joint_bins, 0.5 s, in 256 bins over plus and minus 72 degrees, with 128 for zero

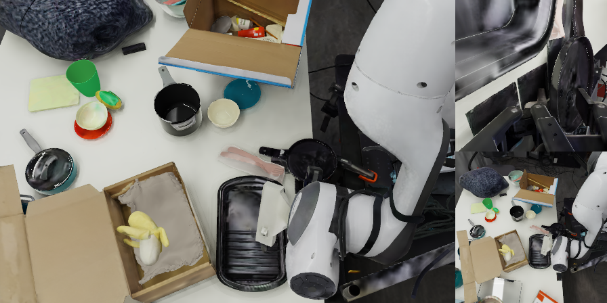R joints 21 27 23 -133 -39 103 -96, 294 135 29, -11 -80 -60, -7 -59 80, 37. Camera 438 498 854, 6 -46 -89, -100 -7 -3

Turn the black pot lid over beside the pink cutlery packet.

130 131 127 131 127 122 129 60
